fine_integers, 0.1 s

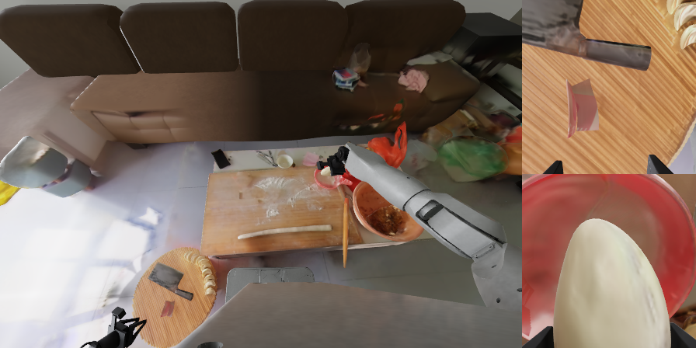R 662 -354 573, 17 -5 -98, 98 6 16, 56. L -17 576 443, 38 -37 -85, -17 -93 33, 42. Base. Camera 158 59 1376, 52 -1 -86, -1 -100 0
66170,-35419,57291,20542,21636,1199,5636,-1685,57604,44322,27111,-1402,5846,4238,0,0,0

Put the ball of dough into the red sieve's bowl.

66356,-35950,57323,20620,21525,1228,4634,-1676,57593,44324,27117,-1411,5860,4405,-1,0,-4
